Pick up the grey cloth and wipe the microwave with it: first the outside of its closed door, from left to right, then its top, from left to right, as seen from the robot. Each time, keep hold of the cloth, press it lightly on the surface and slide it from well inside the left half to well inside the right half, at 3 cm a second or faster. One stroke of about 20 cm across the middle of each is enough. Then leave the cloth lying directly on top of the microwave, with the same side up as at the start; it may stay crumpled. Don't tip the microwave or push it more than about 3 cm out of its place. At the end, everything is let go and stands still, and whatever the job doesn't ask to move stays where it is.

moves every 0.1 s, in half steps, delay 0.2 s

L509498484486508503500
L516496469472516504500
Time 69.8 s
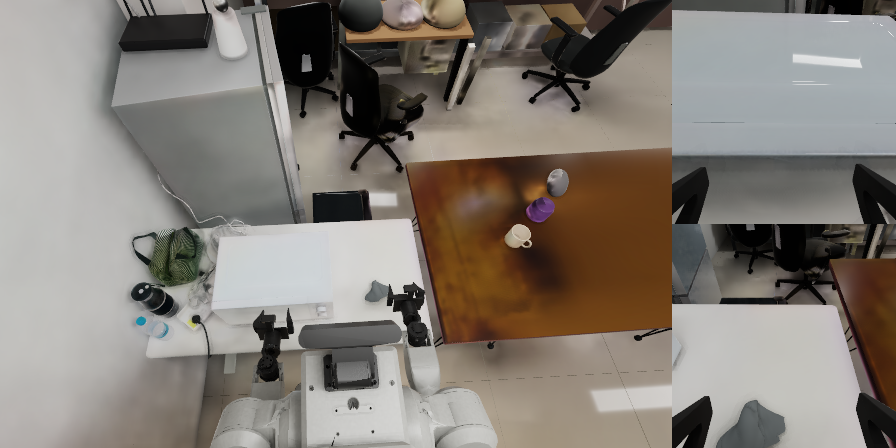C561 R564807358492538592600501508089e570794199 L447804332497535594600497504089e460781173

L518488463468522506493
L520490461468522506493
L518494463468520506493
L518494463468520506500
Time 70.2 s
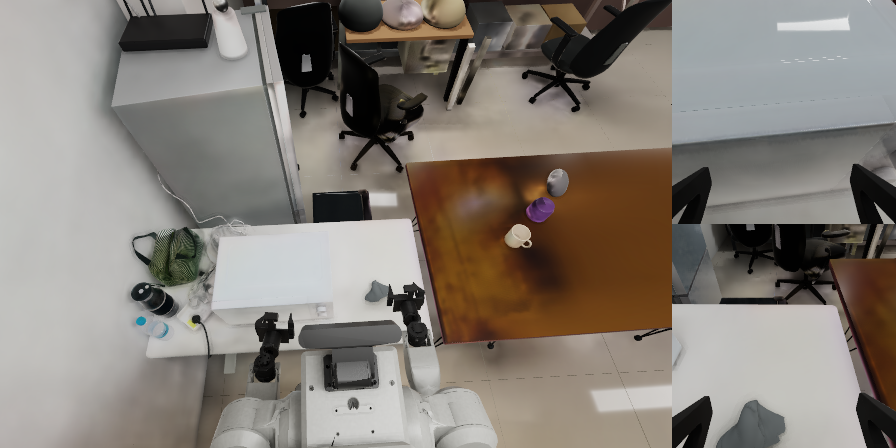C561 R564807358492538592600501508089e570794199 L450803327507551586600500492084e452781173

L528496469472520506494
L535500478476520507495
L553512485480520505492
L559524483478520507494e221458617
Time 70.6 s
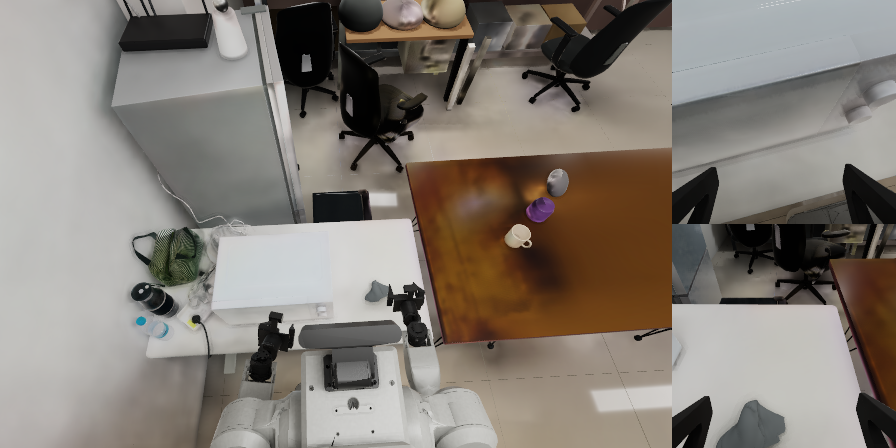C561 R564807358492538592600501508089e570794199 L455803320514569571598501479075e438780174

L575540484475522509490e238464640
L595554483475524509493e271476656
L591560481475524511500e305484654
L593572483477524513493e348496650
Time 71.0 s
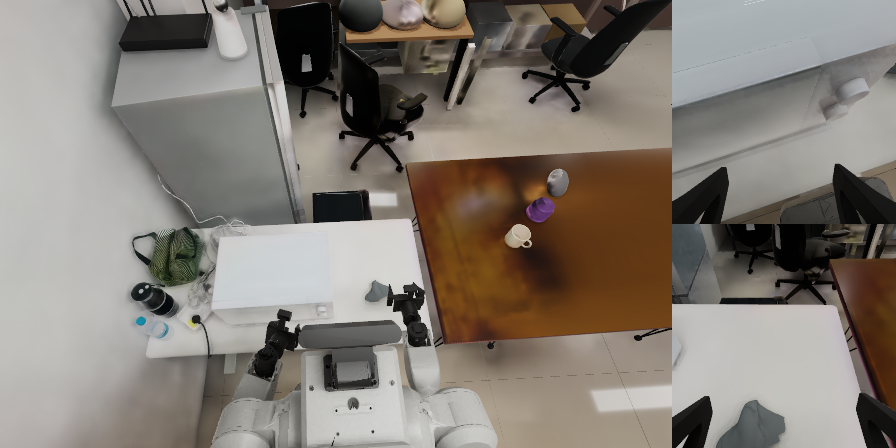C561 R564807358492538592600501508089e570794199 L462803320519572567596499473062e419779182

L595576489481522513493e388508642
L590574497485520511500e431520628
L566556504491514510500e452516604
L568550508496510506492e479522589
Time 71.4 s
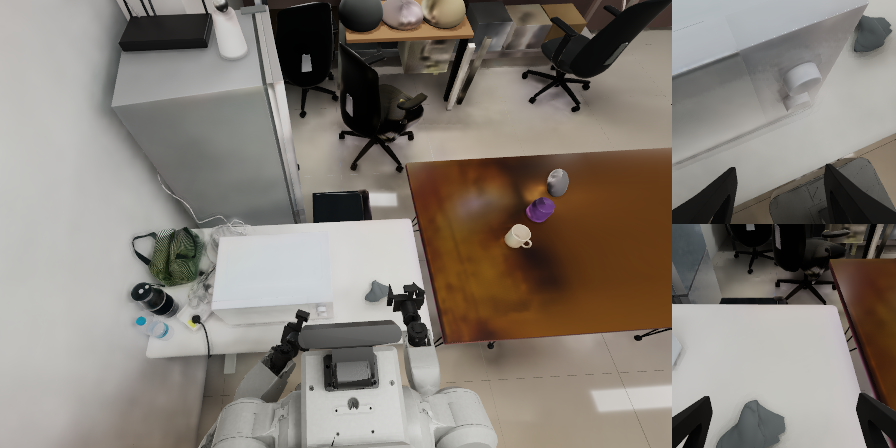C561 R564807358492538592600501508089e570794199 L476811318524577559593499464053e403780197

L567542514500510504492e498528576
L565538520500508502500
L543522520
L545520516502504500493e511520549
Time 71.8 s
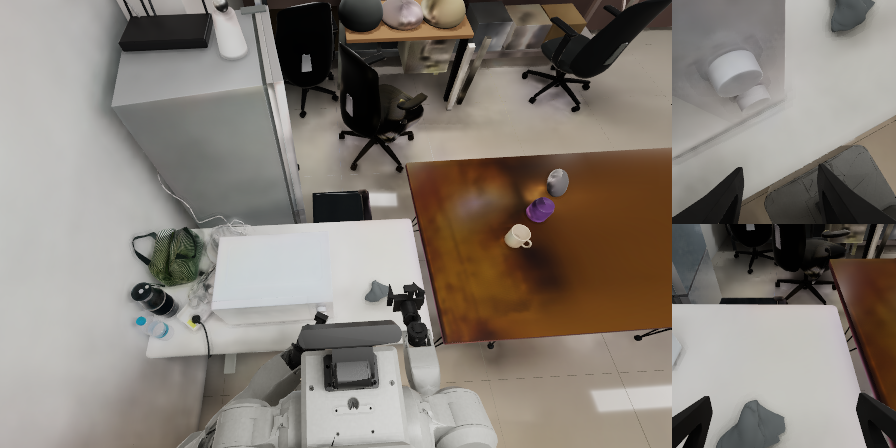C561 R564807358492538592600501508089e570794199 L489821318526580554590500456045e399784211

L558528509500506500493e509520557
L569536512498510500500
L539520526
L545518524502504500493
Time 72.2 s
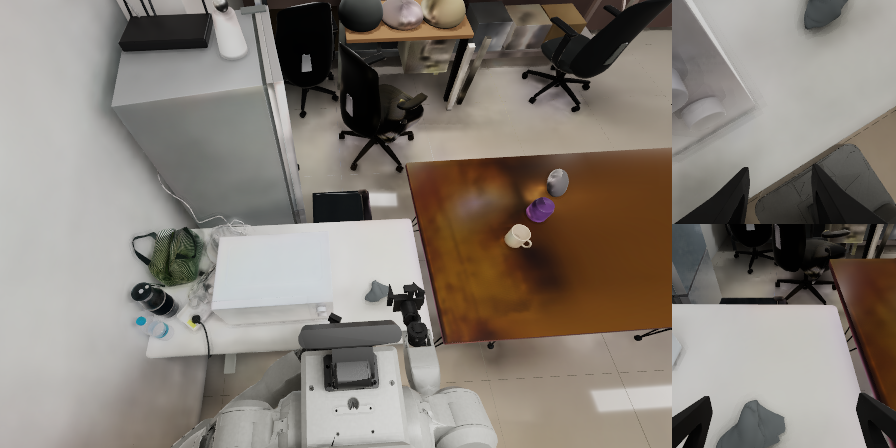C561 R564807358492538592600501508089e570794199 L500828318528581551588500452038e402788220

L557526519502506500493e523520555
L569538518500508502500e528522566
L543516524
L536508540506502502496
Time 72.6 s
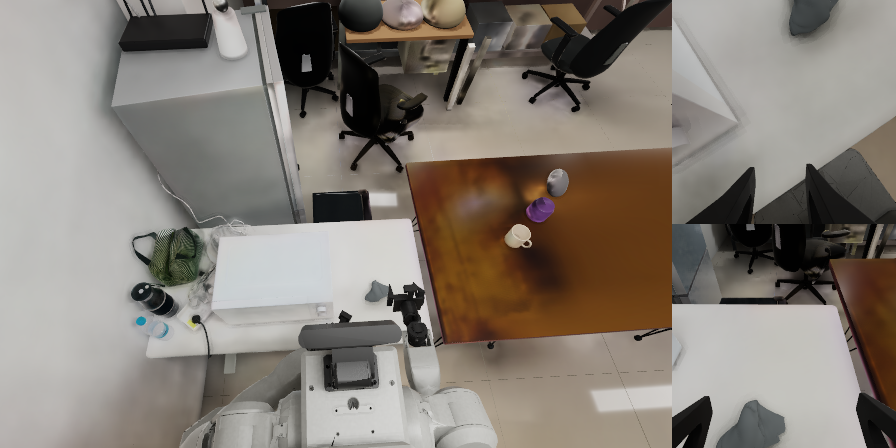C561 R564807358492538592600501508089e570794199 L509834321529582550586501448031e407792228

L550518537506506502495
L562534535504508504500e534516570
L563526548506508502500e534514580
L553518565510508505500
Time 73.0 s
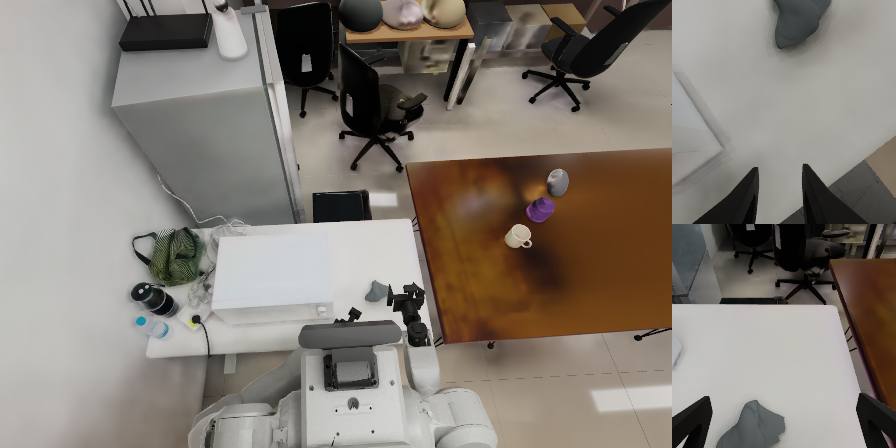C561 R564807358492538592600501508089e570794199 L517839327529581551583505445026e413795238

L548516571510506507500
L536508540506504504500
L540510534506506502500e521498559
L544514544508508504500e522496573
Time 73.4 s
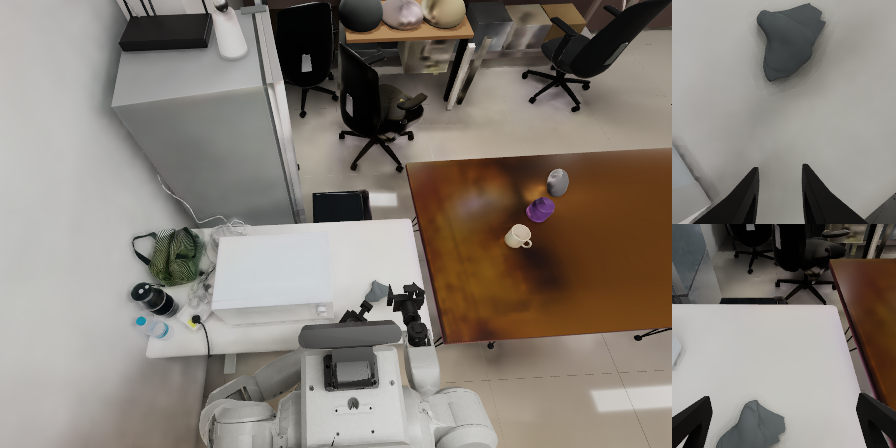C561 R564807358492538592600501508089e570794199 L526844338528580554580511441026e419797251

L543524562509510511500
L528500568510504505500
L535496560510504503500
L543512552510506505500
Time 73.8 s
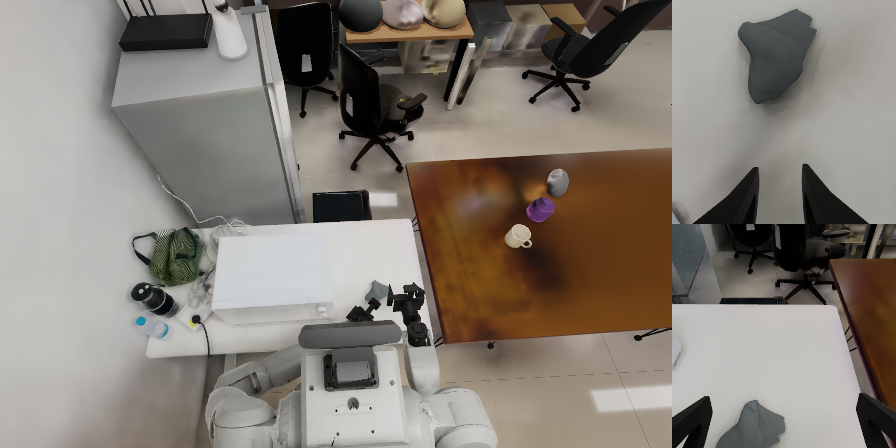C561 R564807358492538592600501508089e570794199 L533849345527579555576517437026e423797262

L547526553508508508500e540488574
L540510542506506506500e526484568
L529500550508506504500
L525494555510502503500
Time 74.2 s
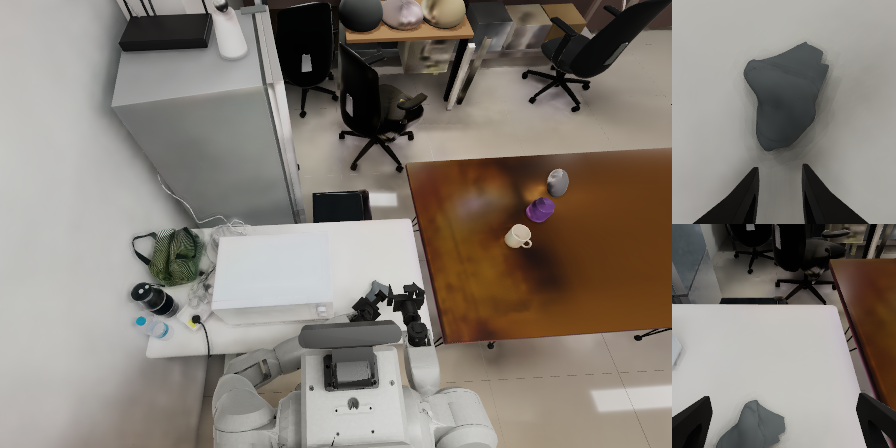C561 R564807358492538592600501508089e570794199 L539854353526578557572524435026e429796273

L524502539506504504500
L527506522504504502500
L525506511
L519504511502502502500e512488533
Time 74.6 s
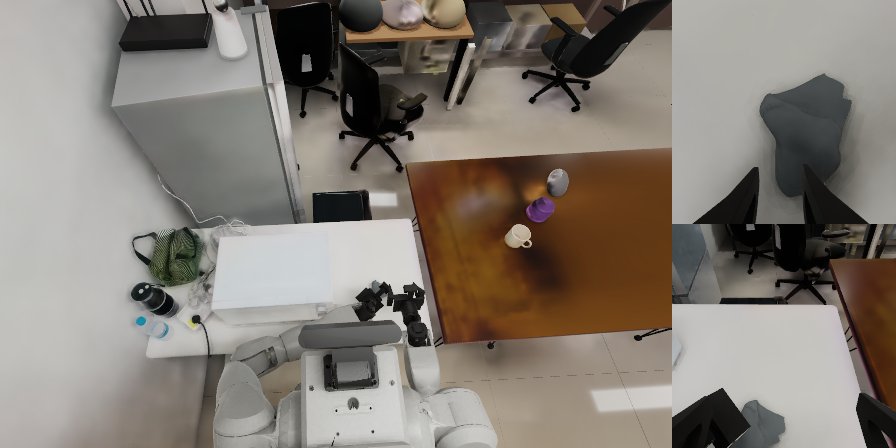C561 R564807358492538592600501508089e570794199 L542853364525575561570529435026e433793282

L515504511e506484536
L515496521504502500500
L512488529506500500500
L515496517
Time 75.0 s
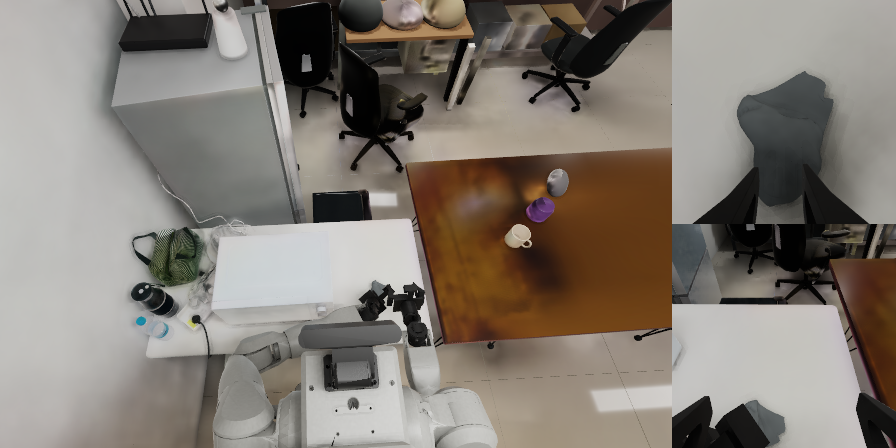C561 R564807358492538592600501508089e570794199 L545856363526576560568530433026e435792286

L514500507502502500500
L512500501e503494514
L508498498e501494512
L506494502
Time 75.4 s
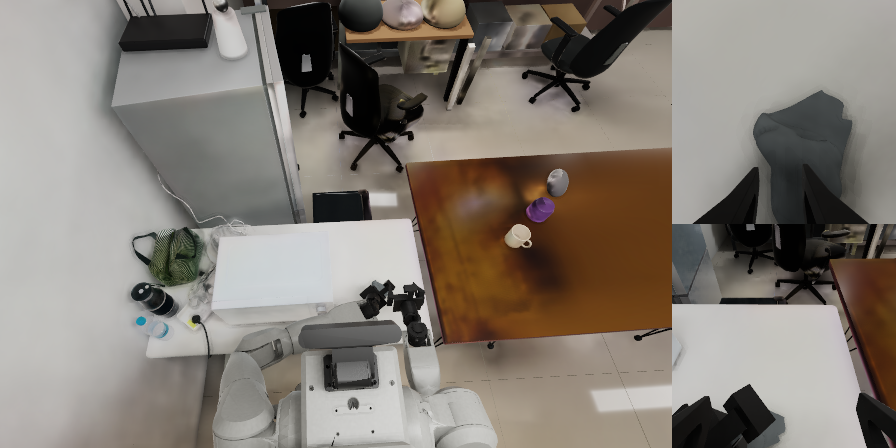C561 R564807358492538592600501508089e570794199 L546856367526574562567532433026e437791289

L504494504
L504496500
L504498498
L504500498
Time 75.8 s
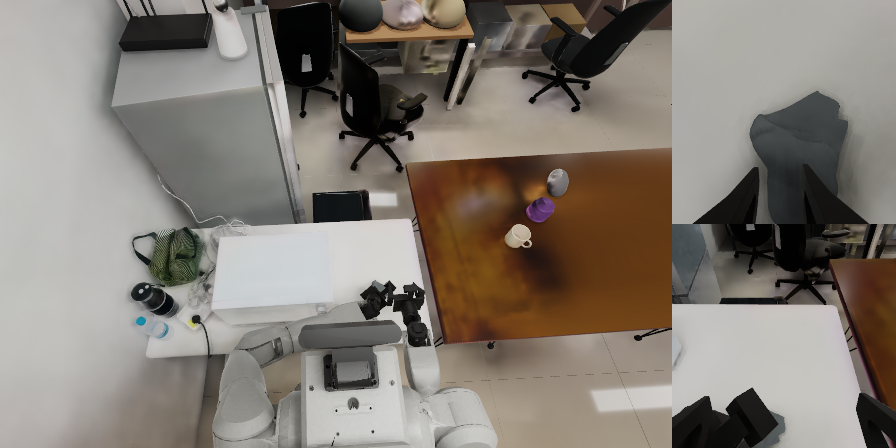C561 R564807358492538592600501508089e570794199 L547856367526574562567533433026e437790290

hold
hold
hold
hold
hold
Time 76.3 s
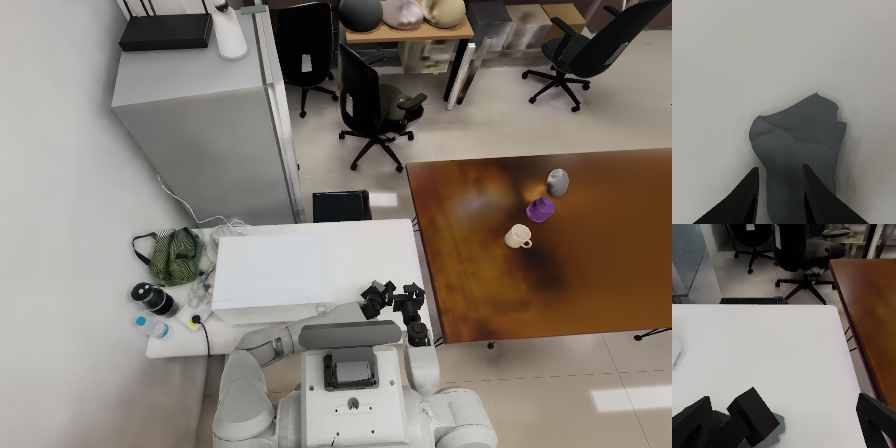C561 R564807358492538592600501508089e570794199 L547855367526574562567532433026e437790290

L502504504
L504508506
L505510510
L507512510
L508512508
L508512506e507490518
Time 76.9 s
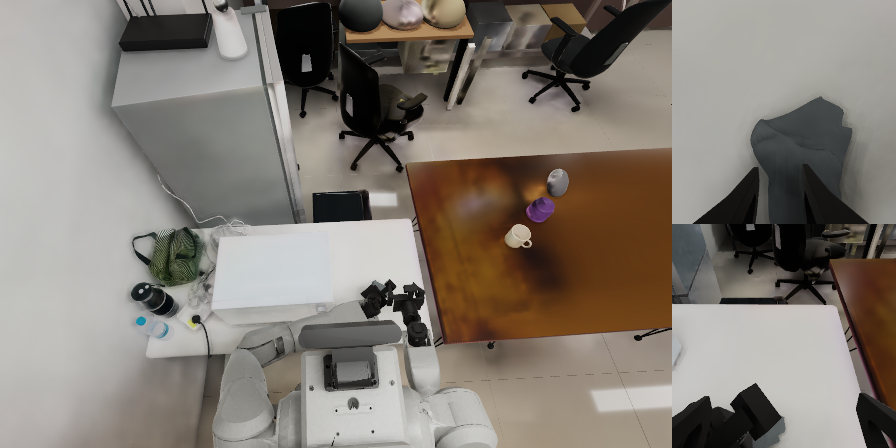C561 R564807358492538592600501508089e570794199 L548857369526574562568532434026e438790291

L508510506e507490520
L505508514
L505504514
L502508506
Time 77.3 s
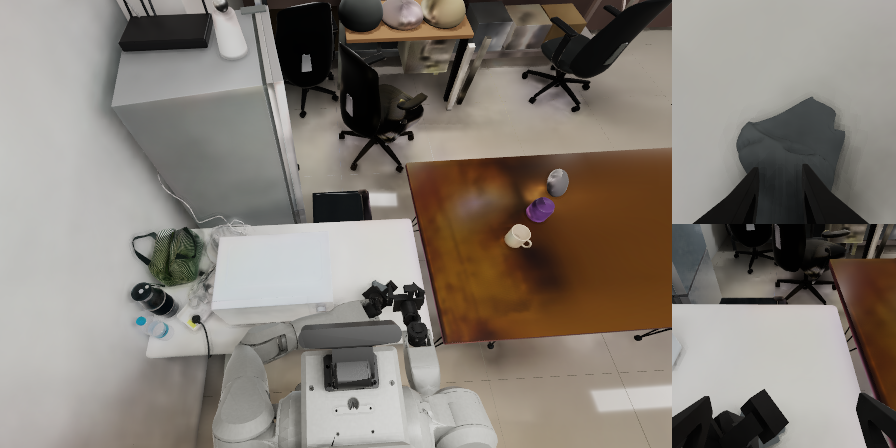C561 R564807358492538592600501508089e570794199 L549860369526575561567532433026e440789293

L502512500
L500516500
L500518498
L500518496
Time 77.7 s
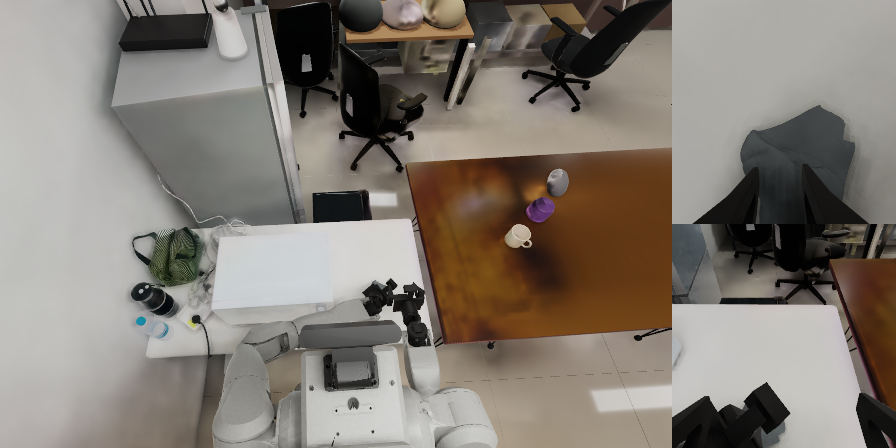C561 R564807358492538592600501508089e570794199 L549861371526574562568532434026e441789294

L502518496
L500518498
L500518496
L500518496
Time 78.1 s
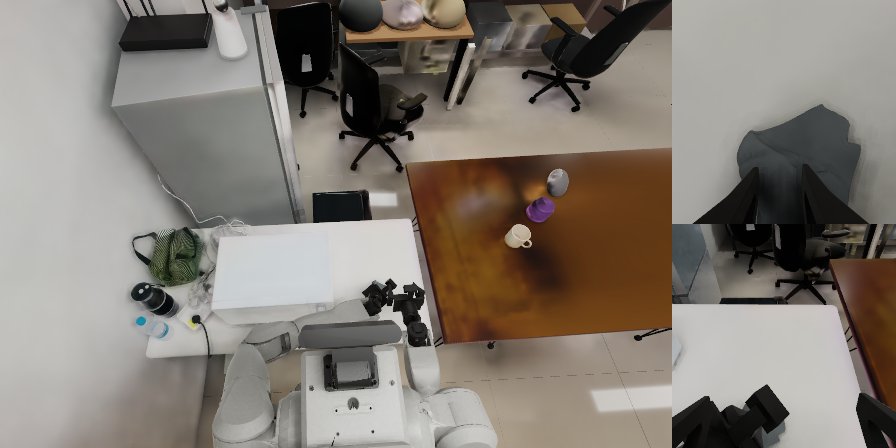C561 R564807358492538592600501508089e570794199 L549863372526574562568532434026e442789294

L500518496e506498504
L498520496
L498524494
L496528494
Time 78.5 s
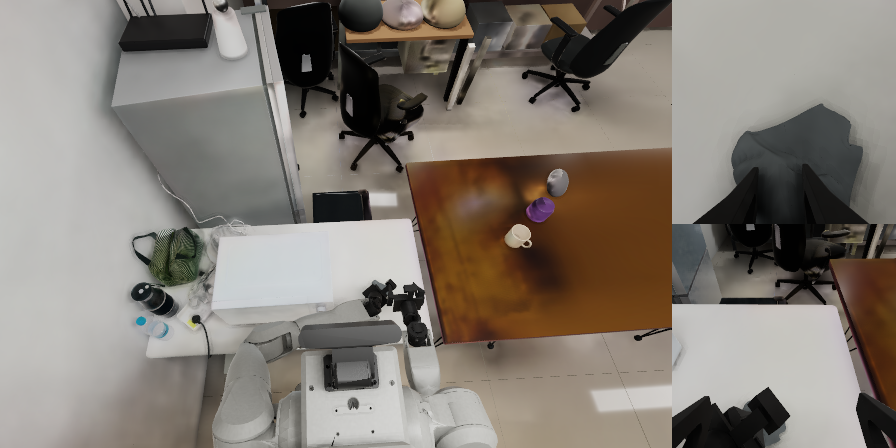C561 R564807358492538592600501508089e570794199 L550865373526573564568533434026e444789294

L500500500500500500500
L500500500
L498504498
L496506496
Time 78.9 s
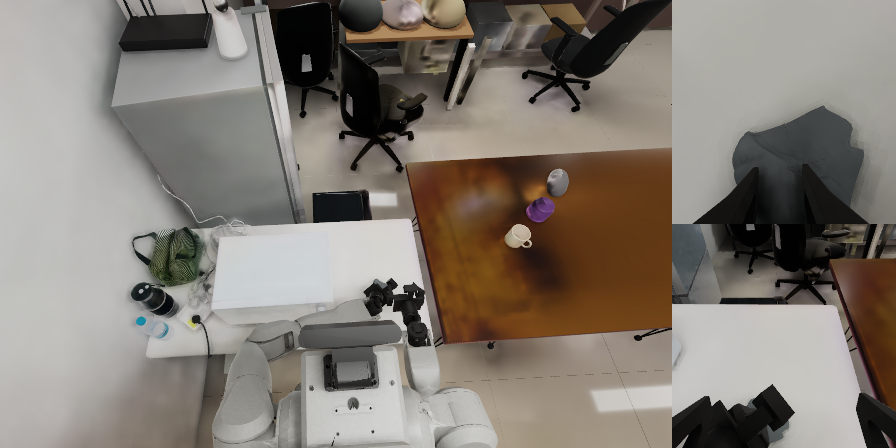C561 R564807358492538592600501508089e570794199 L551865374527571565568533435026e445788295

L496510494
L498514494
L498514496498500500474
L494512496500500502474
L494514492498500502487
L495514490498500502487
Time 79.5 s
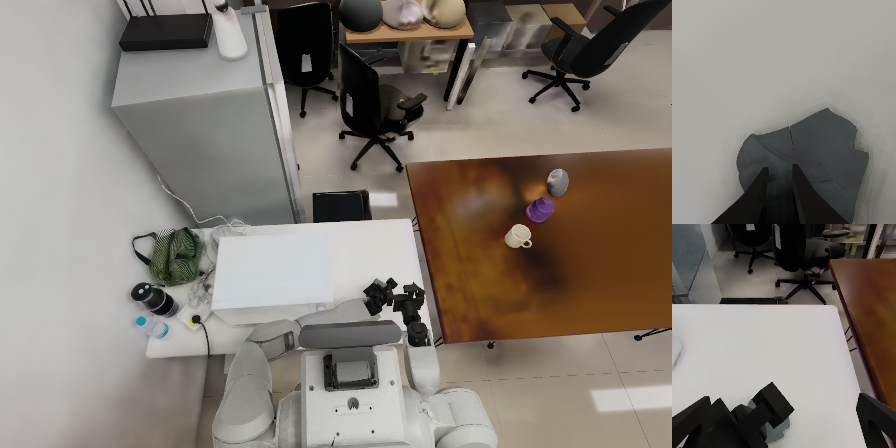C561 R564807358492538592600501508089e570794199 L551865375527571565569534435014e445788295

L495514490498500502487
L493514490
L495512490
L499512490
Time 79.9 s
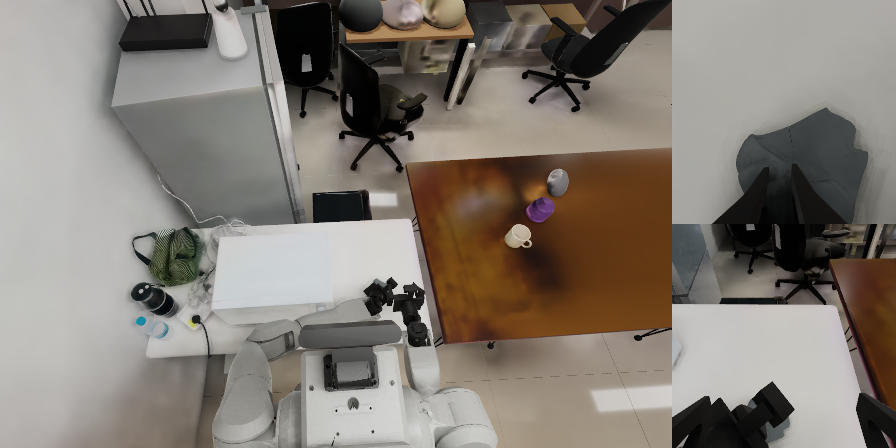C561 R564807358492538592600501508089e570794199 L551865375527570566569534436013e445788295

L499510490
L498508492
L498510492
L498510492
L498508492
L494468472492500498490
L489428451488498495490
L473416436490496491490
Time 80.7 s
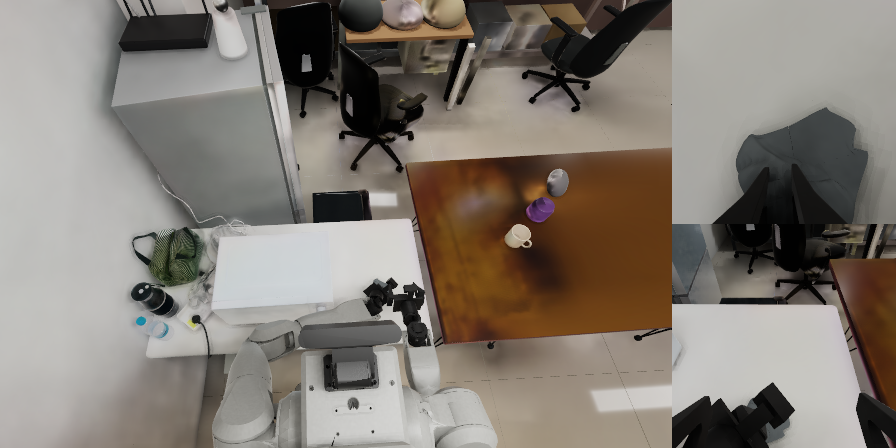C561 R564807358492538592600501508089e570794199 L551864374526571565569533435013e444789295

L463422440493494490490
L455448441492494492490
L455466441494496494490
L457474448494496496490
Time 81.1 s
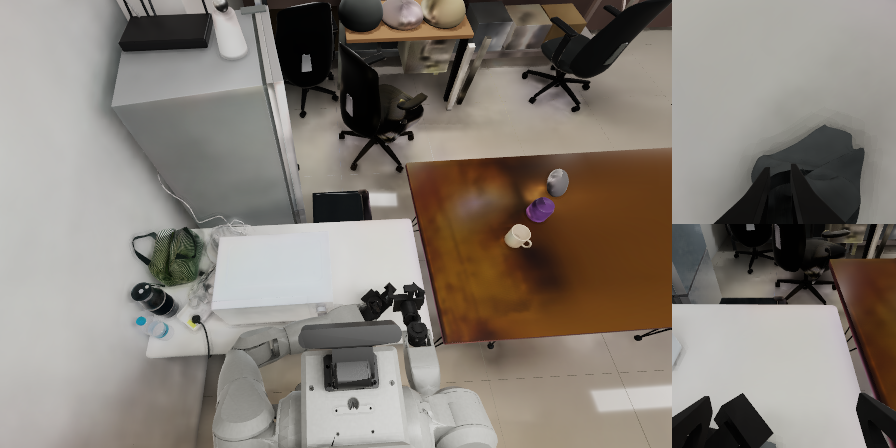C561 R564807358492538592600501508089e570794199 L547851360529575559571524434012e433790289

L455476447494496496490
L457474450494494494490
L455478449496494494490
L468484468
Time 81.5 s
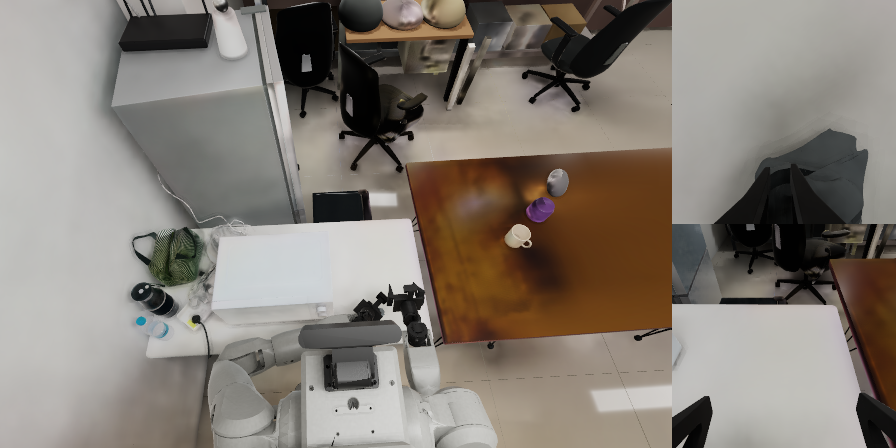C561 R564807358492538592600501508089e570794199 L539848347530578555574517435012e422791280

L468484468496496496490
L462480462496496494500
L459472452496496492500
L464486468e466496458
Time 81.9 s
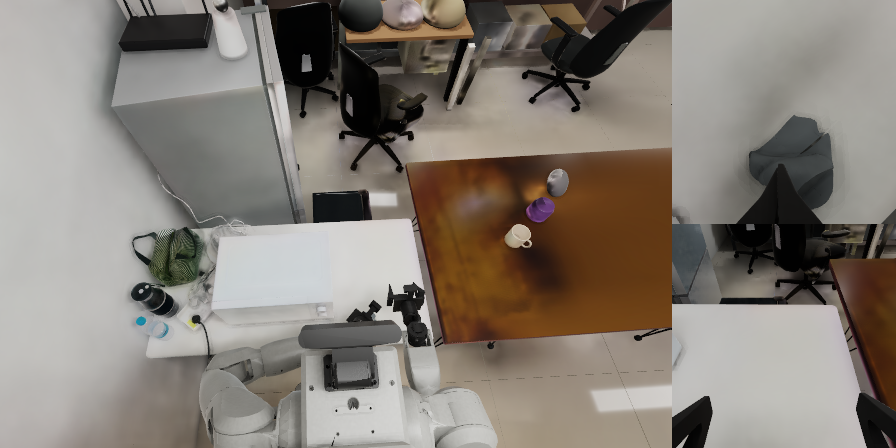C561 R564807358492538592600501508089e570794199 L533847337532580552575512435000e415791273

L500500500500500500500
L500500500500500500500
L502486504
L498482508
